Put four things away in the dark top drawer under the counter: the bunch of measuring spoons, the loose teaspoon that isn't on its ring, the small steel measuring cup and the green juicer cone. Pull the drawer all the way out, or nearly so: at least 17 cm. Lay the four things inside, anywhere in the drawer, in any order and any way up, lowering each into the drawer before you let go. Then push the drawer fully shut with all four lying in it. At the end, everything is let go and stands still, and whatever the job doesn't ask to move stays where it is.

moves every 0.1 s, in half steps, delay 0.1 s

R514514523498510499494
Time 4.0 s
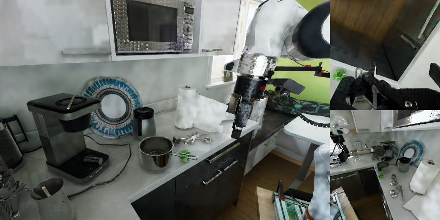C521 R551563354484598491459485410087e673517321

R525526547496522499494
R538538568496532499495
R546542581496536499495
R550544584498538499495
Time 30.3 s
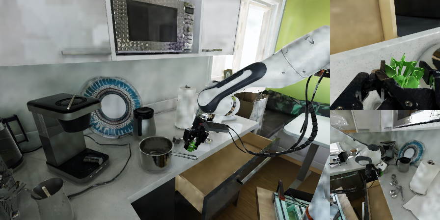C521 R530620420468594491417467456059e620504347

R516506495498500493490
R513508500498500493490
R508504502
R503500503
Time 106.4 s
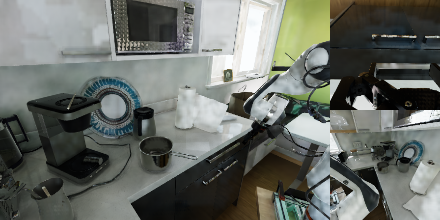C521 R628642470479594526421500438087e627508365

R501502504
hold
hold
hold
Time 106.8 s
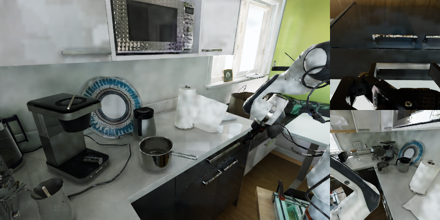C521 R628643471479594526422500438087e627508366

hold
hold
hold
hold
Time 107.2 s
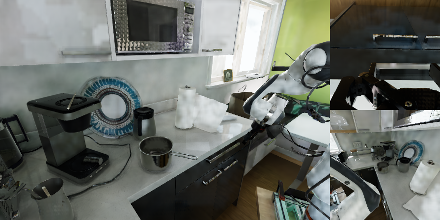C521 R628643471479594526421500438087e627508366

done
